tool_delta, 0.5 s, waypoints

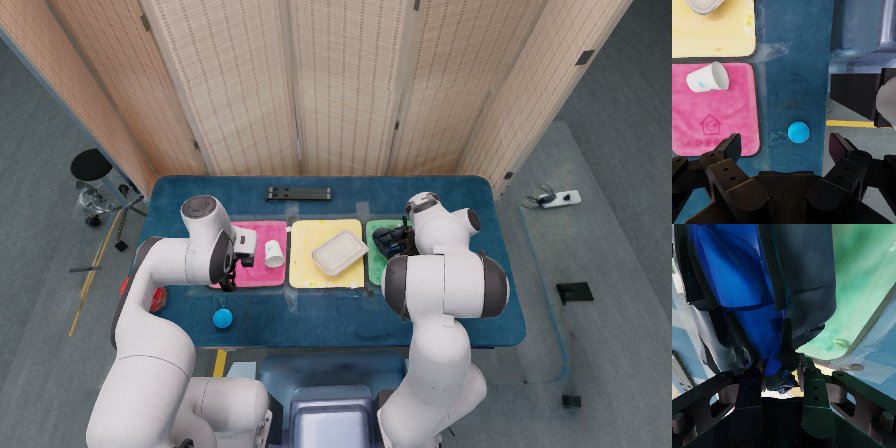R 222 1149 601, -53 84 14, 15 25 -96, 27. L -273 942 422, 0 100 0, 1 0 -100, 85. Camera 1251, 1 85 53, 100 -1 0

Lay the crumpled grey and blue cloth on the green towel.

R512499521501500500473
